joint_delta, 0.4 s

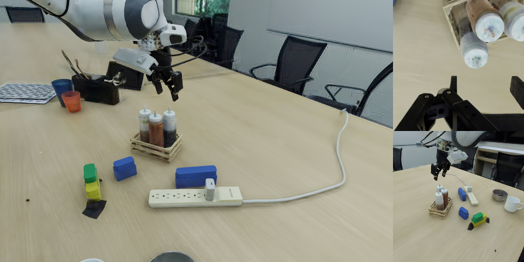R joints 8 47 16 -70 -19 132 21, 788 253 226, 28 5 -96, -9 100 2, 68. Camera 371 -262 502, 63 57 -53, 70 -71 6

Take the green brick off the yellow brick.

R432400562309517536352492
